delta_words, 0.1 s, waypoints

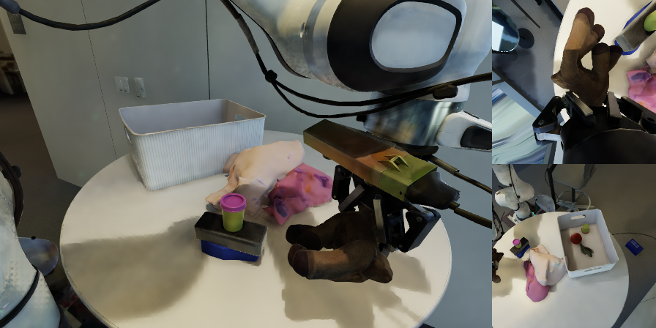R 185 262 281, -2 100 2, -43 -3 90, 64. Camera 353, 1 44 90, 100 -3 0

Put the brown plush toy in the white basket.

R left 72 up 85 away 108 tipnear 1 tipright 1 close 39
